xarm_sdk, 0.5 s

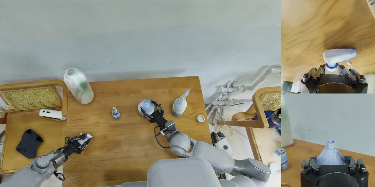R 495 -2 68, 84 48 -27, 50 -87 1, 68. L 349 316 17, 58 -54 -61, 67 74 -1, 31. Camera 51 58 1198, 41 -3 -91, -7 -100 0
right.set_servo_cartesian([495.2, -1.6, 67.7, 178.6, -74.5, 31.3])
right.set_gripper_position(656)
left.set_servo_cartesian([349.1, 316.3, 16.9, -178.8, 52.6, 138.8])
left.set_gripper_position(301)

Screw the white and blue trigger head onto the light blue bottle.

right.set_servo_cartesian([495.2, -1.6, 67.7, 178.5, -74.5, 31.3])
right.set_gripper_position(263)
left.set_servo_cartesian([349.5, 314.6, 30.8, -177.6, 52.6, 140.2])
left.set_gripper_position(3)
